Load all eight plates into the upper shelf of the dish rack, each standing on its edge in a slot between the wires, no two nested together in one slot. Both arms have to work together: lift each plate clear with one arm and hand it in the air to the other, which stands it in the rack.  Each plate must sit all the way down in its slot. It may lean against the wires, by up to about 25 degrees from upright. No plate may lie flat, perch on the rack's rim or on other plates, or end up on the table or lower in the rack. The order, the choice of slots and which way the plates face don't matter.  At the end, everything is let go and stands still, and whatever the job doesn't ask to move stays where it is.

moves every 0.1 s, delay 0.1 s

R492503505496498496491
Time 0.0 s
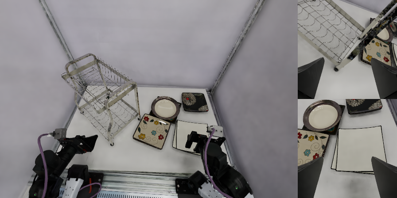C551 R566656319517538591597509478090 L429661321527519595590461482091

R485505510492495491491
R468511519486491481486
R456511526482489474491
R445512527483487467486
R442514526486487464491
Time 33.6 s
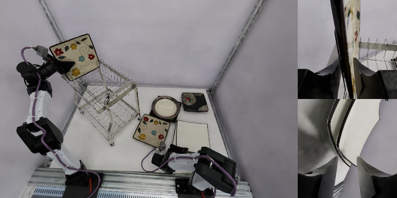C551 R561711318555543572522410537036 L396610410557488582582503443025

R502499507 L503492487
R502498507 L501494481
R501498508 L495494470499503499500
R500498508 L490494459498504499500
R500498509 L489493451497505498500
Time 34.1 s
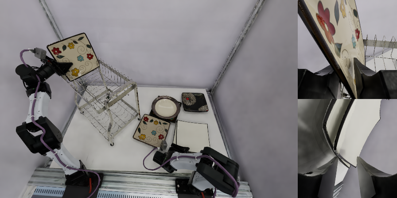C551 R564711319556543570521410538036 L391611406555487582583506445026

R499498509 L487492447497504498500
R500499509 L487489449498503498500
R500500510 L488485451
R499500508 L492483458
R497500507502499502500 L496484464
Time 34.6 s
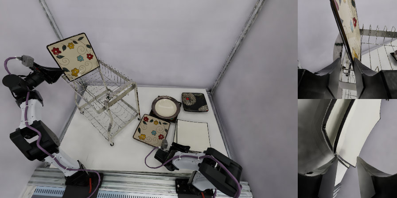C551 R565711321557543570520410539035 L383613395556488582583503444026

R495499505502499503464 L503484471
R495499504502499503464 L516481476501505501500
R496499504502499503476 L521479481501506502500
R497498503501499502495 L521480483501506502500
R497498503502500503495 L519480484500505502500
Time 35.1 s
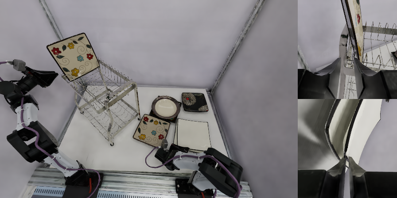C551 R565711322556543571520410539006 L379614391554487583584502445026

R496498503502500503495 L518480484500504502500
R497499502 L517481485500504501500
R498499501 L516481486500503501500
R498499501 L513484489
L508490494
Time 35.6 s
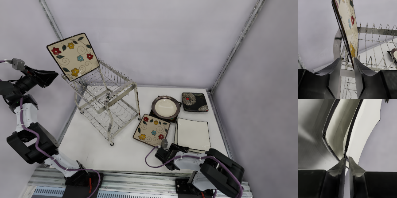C551 R564711322555543572521410538006 L382610387557487581582503443026

L502497499
L498502503
L497503504
L497502504
L498502504
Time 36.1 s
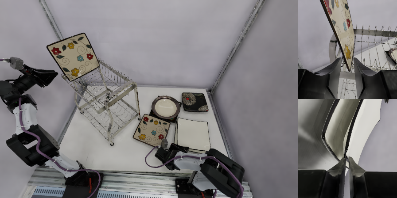C551 R564711322555543572521410538006 L383609386557488581582503442026

L498502503
L498503504
L498503503
L498503503
L498502503
L499501502
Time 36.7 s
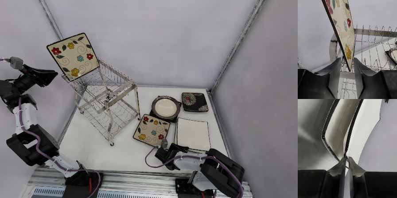C551 R564711322555543572521410538005 L383609387557488581582502442026

hold
hold
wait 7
R497498494
R493496488
R488495478
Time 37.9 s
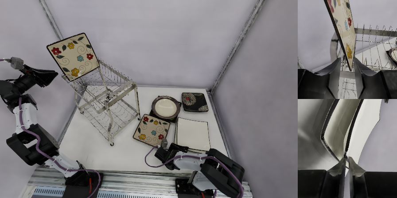C551 R563710322554543572523410537005 L383610387557488581582502443026

R487497470
R491501468499502497496
R497504469499504498496
R506505476499505498496
R510506482498505498496
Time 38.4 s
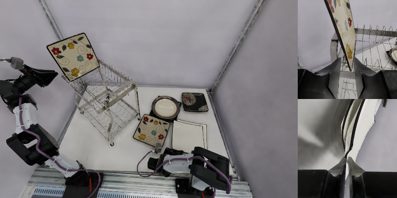C551 R554710315551542575521409536004 L383609387557488581582502443026

R511506488498505499496
R510506490497505499496
R509506491497505499532
R509506491497504499532
R509505492497503498528
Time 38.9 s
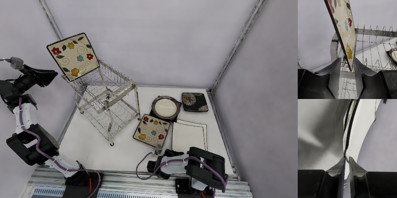C551 R555710313553542574524409534033 L383609387557488581582502443026

R509503493497502497500
R508502494497501496500
R507500496497500495500
R506500497498499496500
R508503504499499497500
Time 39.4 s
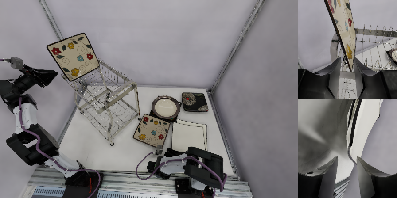C551 R556711312555543572524410536035 L383609387557488581582502443026

R510506510
R511509515
R508510520
R501507519503498503500
R497503518504496503500
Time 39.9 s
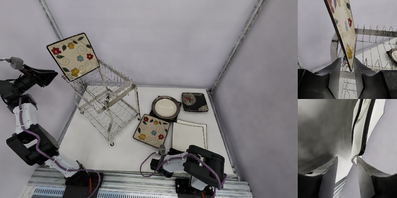C551 R562715313558545568521411541035 L383609387557488581582502443026

R494499515505496503464
R494498511505497503464
R494500508505499504476
R492507503501500507493
R493508503501501507493
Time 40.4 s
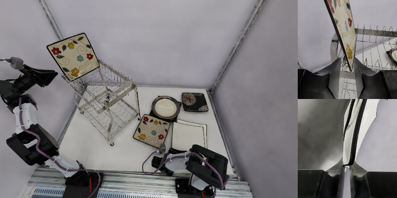C551 R562713316557540572515409538007 L383609387557488581582502443026

R493508503500501507493
R492508502500501507493
R492507502500500506493
R493506501500500506493
R494506500500500506493
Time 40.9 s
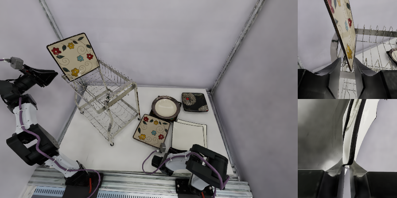C551 R562713317557539572517408537007 L383609387557488581582502443026

R494506500500500506493
R494506500499501505493
R494506500499501505493
R494506500499501505493
R494503499501501504493 L510496492497501497500
R494500499502501503493 L521493484494502493500
R495493498505501501493 L543484474490504485500
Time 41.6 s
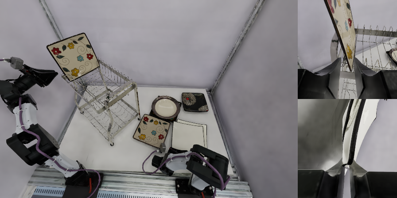C551 R562713317557539573517408536007 L384608385557488581582501443026

R495486497507502499493 L562477466485505477500
R495480497509502497493 L575472468483507470524
R497474498511502495493 L575471475481508465524
R500463499514501492493 L570478488480508461518
R502454500517500489494 L565486500477508458500
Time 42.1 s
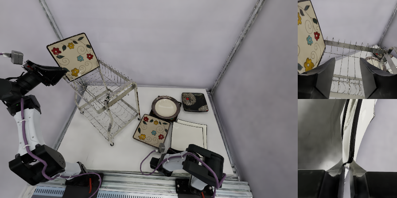C551 R560711315558536573520407531006 L413591370563481576573481434049

R498442505514499488494 L565492509475508458500
R492433511510499489495 L566494512475507460500
R488429518502496491495 L568496510475506463500
R488430521497493494495 L569497507475504466500
R494429524493488493495 L569500501475502471500
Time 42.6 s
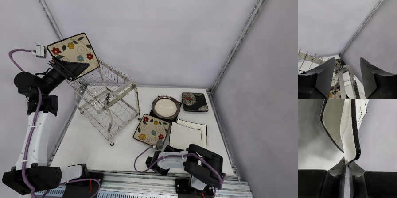C551 R553698317558542570531409528005 L449584368566472570542436435049

R499430523492485490495 L569502497475501474500
R499427525494481488495 L568505489475500479500
R498425527497478489495 L566507483475499482500
R496418528503475491495 L562511473476499486500
R495413529508474493495 L557513467477498489500
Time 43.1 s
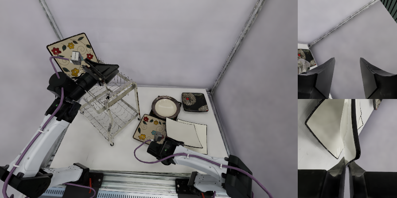C551 R550684322542556572529417548005 L479586359567478571523415453049

R492404529514473493495 L551516458478497493500
R489398530519473494495 L546516453479497495500
R486391528525474495495 L535516452482496497500
R484385525529476497495 L526516454484496499500
R481380520533478498495 L514513464488495500500
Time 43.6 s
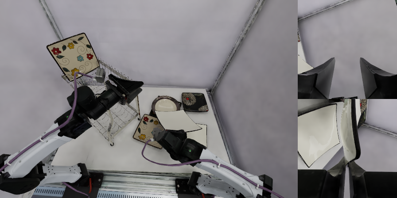C551 R545659329512550586508413549005 L501592336569493572519406473049

R479376517536480501495 L508510471490495500500
R479374511538483503495 L502506482493496500500
R479371505539484507495 L499504489495497499500
R485373499538488510495 L498501495497498499500
R492375495537491513495 L499501496
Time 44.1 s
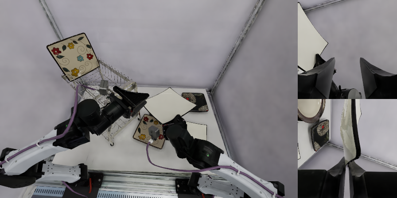C551 R532628334483523596485403521005 L503595328565500576522404481049

R503388493532495515495 L500500496
R510399491528498517495 L501499496
R515414491523501518495 L501499495499503498500
R517426491519502519495 L502499495499503498500
R518436492516503520495 L502499495499503499500
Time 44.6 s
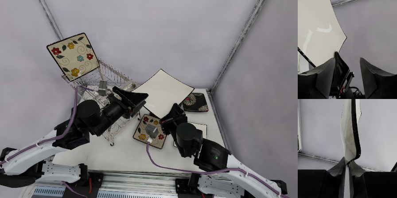C551 R528612333474507596480402502005 L503595328564500577521404482049

R520443493513504520495 L502500496
R521445493512504521495 L503501497
R521447493511504522495 L503501498
R521447493511504522495 L503500498
R521447493511504522495 L502500499
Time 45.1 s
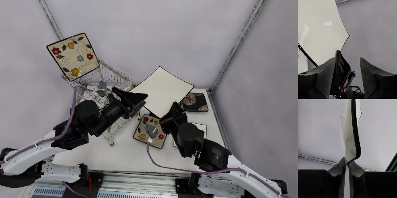C551 R529610333473505596480402499005 L503595328565500576521404482049

R520450494510504522495
R517458495509504520495
R512471498507504515495
R503485500504502509495
R494495502502500504495
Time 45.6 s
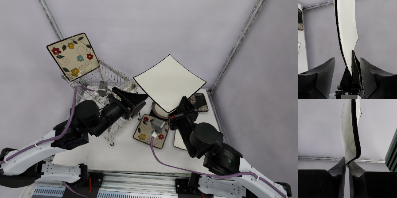C551 R536597331479492597497400491005 L503595327566500575521404482049

R490501502
R489503502500497499495
R491504501499497499495
R494504501
R495504500
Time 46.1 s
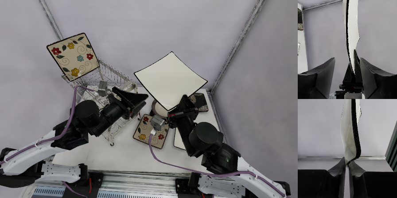C551 R534597332480490597499401490005 L503595327566500575521404482049

R496503500
R498503500
R498503500
R499503500
R500503500
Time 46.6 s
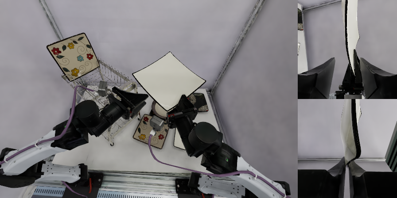C551 R533597331478490597499401490005 L503595327566500575521404482049

R500503500
R500503500
R501502500
R501502500
hold
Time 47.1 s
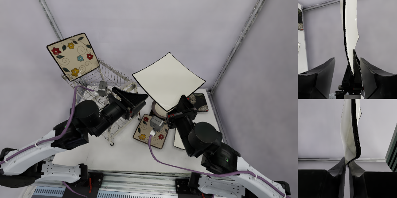C551 R533597331478491597498400491005 L503595327566500575521404482049

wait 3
L502504507498501496500
L504509515495502493500
L515509526495503493500
L527511537496502496500
L537510539497503498500
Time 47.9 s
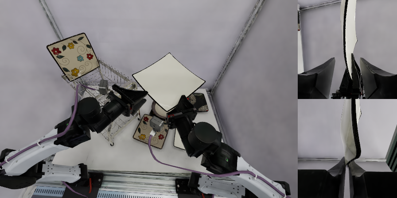C551 R533597331478491597498400491005 L507598336565501576518403486049

L539503538499504498500
L527492529501503496500
L517483522502502494500
L508484512502502494500
L503486507502502495500
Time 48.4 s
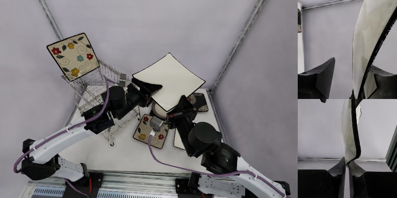C551 R533597331478491597498400491005 L518600345567503574518402488049

L500490503501501496460
L499491502501501496460
L498492502501500496461
R500498500 L499499503500500499488
R500498500 L499499503501500499489
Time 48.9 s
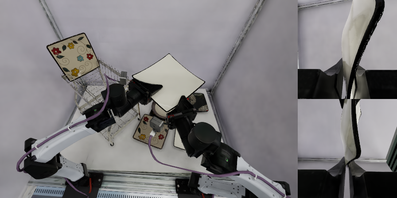C551 R533598331478492597498400491005 L519598346568501573515402487012

R500498500 L499499503501500499489
R500498500 L498499502
R500498500 L498499502
R501498493501500500531 L497485500503499498490
R503498485501500500531 L496471499505499496490
R501511475498500499527 L489468509508498497490
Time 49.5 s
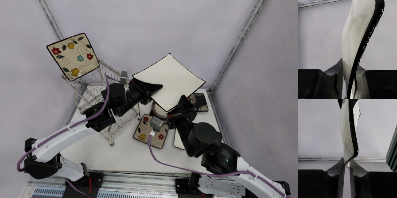C551 R534594328477487596504401488035 L520598345570502571515402487012

R498530472494501494500 L480462519511497497490
R486559484489502491500 L461459538516493499490
R476583499484505487500 L448452550521492500490
R471601510481508484500 L441437546527495499490
R468610512479507482500 L438421537532498498490
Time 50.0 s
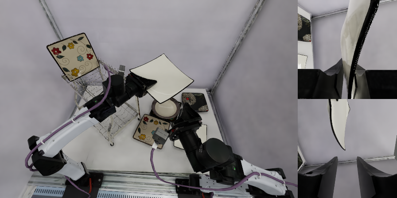C551 R530604322474491596515401495036 L508606367562509578531406486012

R476615510478507482500 L437411524536500498490
R485617508477507483500 L439407516539502499490
R497617505476508484500 L438408510541503502490
R504617503475509485500 L437411508542502505490
R515617499475511485500 L435414504543501508490
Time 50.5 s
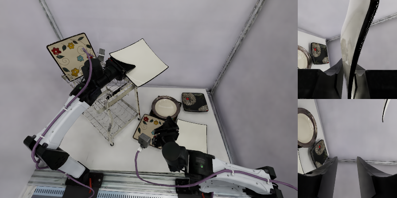C551 R521637326480514597512402516036 L481599387558501582543414471012

R524616496474513485500 L434416499543500511490
R535613492475515485500 L434419492543500514490
R543610489475517485500 L434421486543500517490
R554606484476520484500 L434424480543499521490
R561601480476522484500 L435428476542499524490
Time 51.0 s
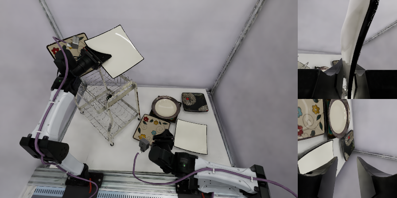C551 R527674324495539592518410539036 L446592399554490584560435454012

R571595475477524483500 L436433471540498527490
R578588471478526482500 L438438468538498529490
R585579468480527482500 L439444464536497531490
R589571465482528481500 L441449462534496533490
R583558473485524481500 L449456462530496533490
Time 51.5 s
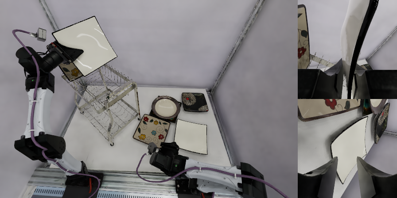C551 R544702317518557580530419550036 L413585396553485584577468445012

R575548481487520481500 L456460464527496532490
R560533491490513482500 L472467474523498525490
R546524497492507483500 L484473484519499519490
R536517498492502483500 L496476491516500513490
R533514496492499483500 L501477495514500509490
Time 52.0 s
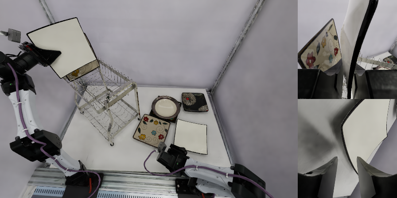C551 R555711318530559575537421548036 L398584392556485582581491443012

R532512492491499482500 L503474495513498506490
R532512489491499481500 L504472493512497505490
R530511486491499482500 L505471492511496503490
R531511484490500482500 L505471492511495502490
R533512482489501481500 L504471493510495502490
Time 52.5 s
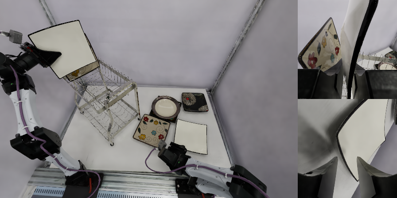C551 R555711321528558577536420547036 L398585393559485579580496440012

R533511482489501481500 L504471493510495502490
R533511481489501482500 L504472494509495501490
R532510482490501482500 L503475495509495501490
R528508483491501484500 L501480497507495499490
R523504486492501486500 L500486499505495498490
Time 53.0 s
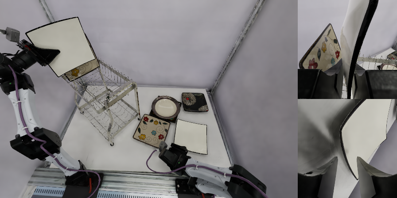C551 R559714319533559574531420551036 L398580392558481580581502442012

R518502489494501489500 L500490498503496498490
R515500492496501492500 L501492497502497499490
R511499494497501494500 L503494496
R509499495498501495500 L504497496
R506499497499500497500 L503500498
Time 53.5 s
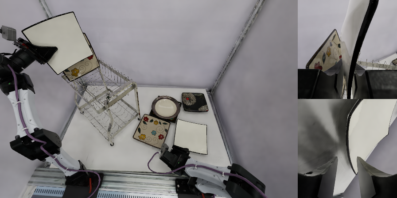C551 R562714316537561570525420555036 L398577391554478581583502445012

R503498499 L502504501
R501498501 L499506503
R500498501 L498507503497501499490
L498506503
L498506503
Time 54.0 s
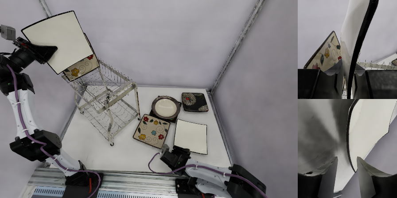C551 R563714316538560570525420555036 L399576391554478581583502445012

L498505503
L499504502
L499504502
L499503502
L499503502
L499503502
L499503502
R500502504 L504506509499501501490
R501503508 L508509515498501503490
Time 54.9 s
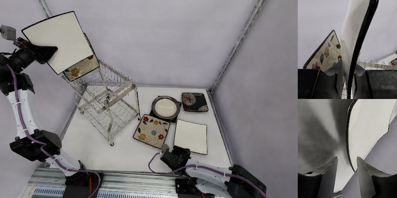C551 R564714316538560570524420555036 L399577391555479581583502444012

R502503511 L511512521497501504490
R501503513 L513514524497500504490
R498503514 L511514525497499504490
R497503515500498502500 L508514525497497503490
R496503516499497503500 L502515519499496502490
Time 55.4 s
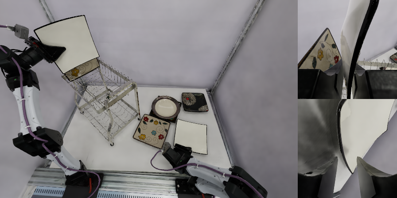C551 R567714320542558570524419553036 L406581398559485579580504441012

R496504516499497503500 L497518513500495501490
R496505517498496504500 L495519507500496501490
R495505518498496504500 L495517503501496500490
R494504519499495504500 L499502496504497502490
R494503520500495504500 L503489490507498503490
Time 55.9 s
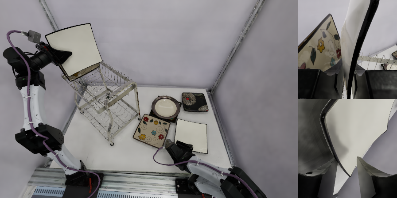C551 R570715324543559568524420554036 L404593404557490582582497443012

R491502517501495504500 L506480486509499505490
R490501513501496505500 L506478484509499505490
R488501509501496505500 L507479484509499504490
R489501508501496505500 L507479484509499504490
R489501507501496505500 L507480485508500504490
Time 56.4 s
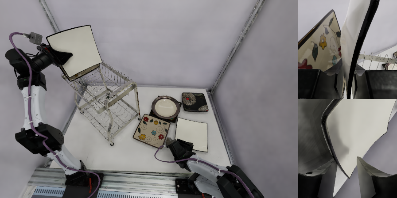C551 R571715326543559568523420555036 L404592403556489582583499444012

R489500507501497505500 L505484490507500503490
R490501506501498505500 L502492496504500502490
R493500504501499504500 L499503503
R496500503 L496511507497500499490
R498499501 L496513508495500498490
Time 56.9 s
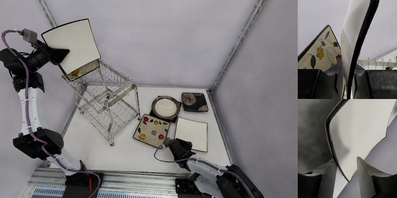C551 R568716328538560570525420555036 L406584399556483581583508444012

L496512508496500498490
L497511507496500498490
L497511507496500498490
R500499500500500499464 L497516507496500498490
R500499500500500499464 L497520507497500498490
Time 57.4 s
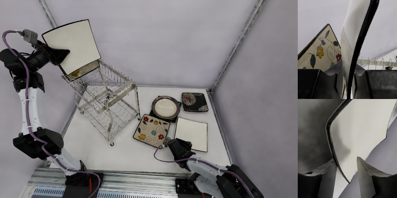C551 R568716328537561570525421555024 L406586399556484581583507444012

R501498501500500499476 L497526506497500499490
R501499500500501499488 L499522502
R501499500500501499488 L501513496504500502490
R500499500500500499488 L504505491508500504490
L504501489509499505490
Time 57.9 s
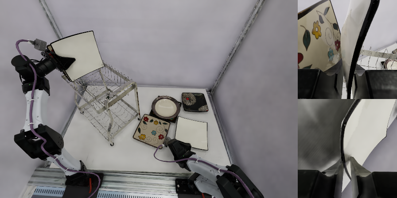C551 R568716328538560570525420555012 L405602403557491581581496442012

L503498487510498505490
L502496487510498505490
L503496488510498505490
L502499490507499504490
L502503492505499503490
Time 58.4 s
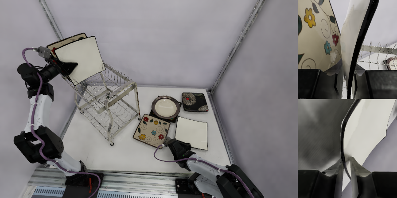C551 R568715328538560570525420555012 L406606401557487581582502443012

L501504494503499502490
L501505494
L501505496
L501505497
L501505498
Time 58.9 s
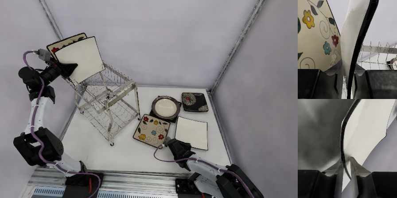C551 R568715328538560570525420555012 L406606400556484581583505444012

L501505498
L500505498
L500505498
L500505498
L501505498
L501505499
L501505499
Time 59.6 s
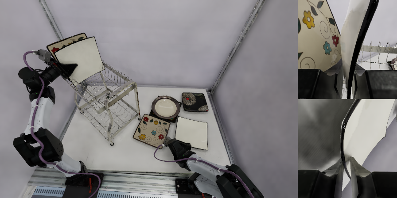C551 R568715328538560570525420555012 L406606399556484581583507445012

L500505500497501499490
L500505500497501499490
L501505500497501499490
L500505500497501499490
L501505500
L500505500
L500505501
